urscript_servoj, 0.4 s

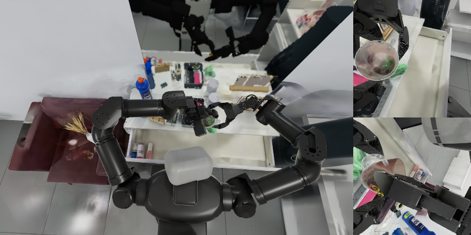R joints 47 -121 -33 -100 -61 -32 61, 390 -132 140, -19 79 -59, 86 43 29, 92. L joints 60 154 75 -111 26 5 -48, 379 -138 155, 5 -53 -85, -24 82 -52, 79. Camera 58 32 1018, 36 2 -93, 6 -100 0
servoj([0.8196, -2.1188, -0.5810, -1.7442, -1.0601, -0.5515, 1.0684]) # right
rq_move(2) # right
servoj([1.0482, 2.6902, 1.3098, -1.9340, 0.4474, 0.0797, -0.8351]) # left
rq_move(37) # left

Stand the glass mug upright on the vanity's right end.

servoj([0.8309, -2.1327, -0.5803, -1.7504, -1.0533, -0.5471, 1.0468]) # right
rq_move(0) # right
rq_move(152) # left
